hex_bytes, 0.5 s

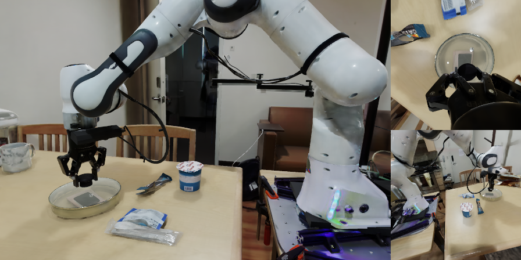R -335 325 679, 0 100 -1, -63 -1 -78, 55. Camera 399, 0 23 97, 100 -2 0

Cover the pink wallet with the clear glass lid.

8048098028007F7801D45
